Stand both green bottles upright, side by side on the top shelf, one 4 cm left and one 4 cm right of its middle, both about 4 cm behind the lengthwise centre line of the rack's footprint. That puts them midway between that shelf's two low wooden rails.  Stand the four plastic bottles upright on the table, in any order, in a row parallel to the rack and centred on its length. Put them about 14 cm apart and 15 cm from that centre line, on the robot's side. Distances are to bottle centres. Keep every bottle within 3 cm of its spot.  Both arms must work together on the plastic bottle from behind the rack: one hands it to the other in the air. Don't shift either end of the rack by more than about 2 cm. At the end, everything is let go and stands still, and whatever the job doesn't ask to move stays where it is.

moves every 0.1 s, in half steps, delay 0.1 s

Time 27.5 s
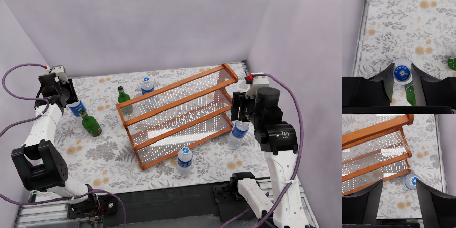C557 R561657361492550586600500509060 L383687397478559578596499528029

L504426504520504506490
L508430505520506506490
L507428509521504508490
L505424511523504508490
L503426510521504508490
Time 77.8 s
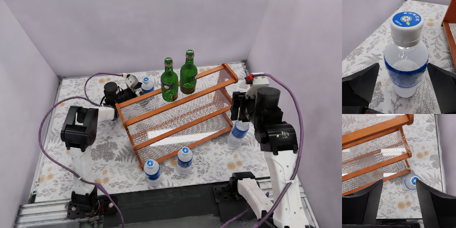C557 R561657361492550586600500509060 L469706421582506556556500417087

L504506500496498500460
L496498504500498500460
L496500502500500500460
L496500502500500500460
L496498502500500500460
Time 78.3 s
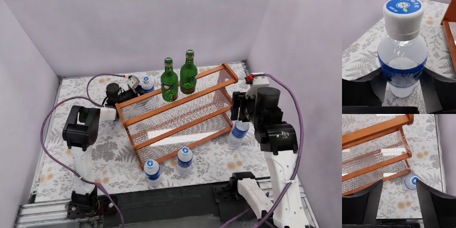C557 R561657361492550586600500509060 L470708421582508556557497418053

L498498502500500500460
L498482500
L498466500
L492434497
L487402493
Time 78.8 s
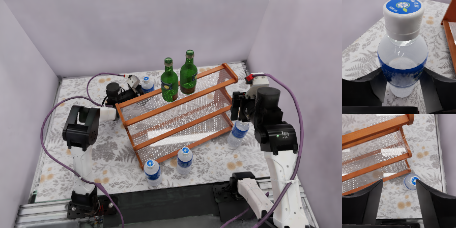C557 R561657361492550586600500509060 L470708421582509556557496418053

L481384488
L477366486510502499490
L481368492518502498490
L488368499528504497490
L496368504535504495490
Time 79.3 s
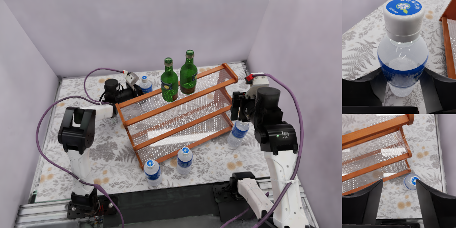C557 R561657361492550586600500509060 L467708419581519556559486421053

L499366506539506494490
L500366504541506494490
L500366504541506494490
L500368504539506494490
L500378504537506496490
